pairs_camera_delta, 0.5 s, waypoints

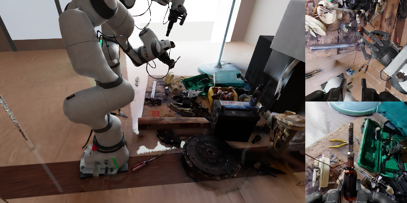R 137 -261 1137, 54 37 75, 65 38 -66, 23. L 113 -510 1166, -31 95 -8, 6 -7 -100, 28. Camera 642, 0 -83 -56

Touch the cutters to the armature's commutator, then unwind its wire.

R: position x=-43 y=+24 z=+23 rotation rx=-20.7 ry=-28.0 rz=-7.3 grip=-22 | L: position x=-14 y=-80 z=+86 rotation rx=+6.5 ry=-0.9 rz=-0.2 grip=+1
